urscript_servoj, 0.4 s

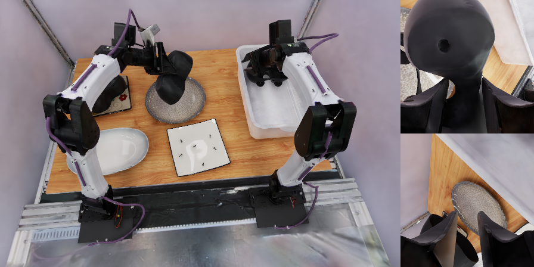R joints 2 94 86 -39 -6 74, 444 -240 225, 67 13 -73, -68 -30 -67, 28. L joints -17 113 103 -32 40 -15, 444 47 219, 34 -79 -51, -49 -61 62, 39. Camera -166 -18 847, 47 -3 -88, -8 -100 -1
servoj([0.0385, 1.6384, 1.5079, -0.6889, -0.1113, 1.2915]) # right
rq_move(173) # right
servoj([-0.2959, 1.9739, 1.7930, -0.5573, 0.7065, -0.2663]) # left
rq_move(142) # left

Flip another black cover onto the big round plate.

servoj([0.0319, 1.8479, 1.7743, -1.0077, 0.2378, 1.4021]) # right
servoj([-0.3976, 2.0896, 1.9582, -0.8097, 0.4390, 0.0745]) # left
rq_move(255) # left
